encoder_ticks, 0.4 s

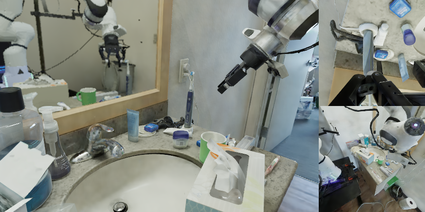R joints -6 16 -23 -117 59 134 -102, 614 -225 208, 50 33 -80, -52 85 3, 52. Camera 242 426 386, 68 -65 -33, -68 -73 4
1978,2228,1781,720,2723,3575,886,52

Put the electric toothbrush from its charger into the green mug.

1924,2334,1793,848,2764,3494,812,65
